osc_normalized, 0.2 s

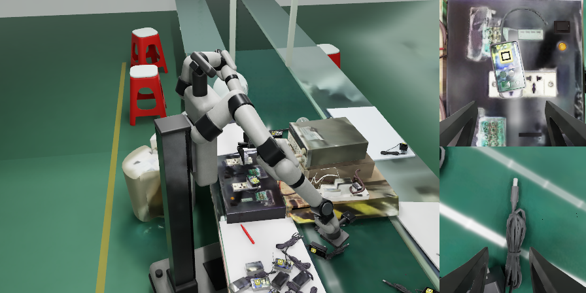R 384 -526 53, 37 9 -92, 24 -97 0, 39. L 237 -69 186, -13 -46 -88, -96 26 0, 64. Base. Camera -473 -1369 1277, 33 76 -56, 92 -39 0

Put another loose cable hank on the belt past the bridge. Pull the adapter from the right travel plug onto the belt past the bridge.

[0.000, 0.000, 0.000, 0.000, 0.000, 0.000, 0.12, -0.006, -0.019, -0.050, 0.007, -0.006, 0.001, -0.44, 0.000, 0.000, 0.000]
